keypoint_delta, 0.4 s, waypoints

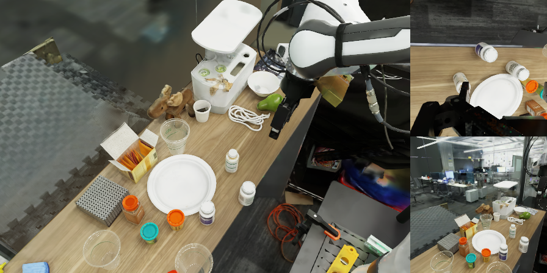R 186 679 525, -18 95 -24, -48 -29 -83, 82. Camera 978, 0 80 59, 100 0 0

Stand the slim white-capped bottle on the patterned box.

R479534514484489472517510529
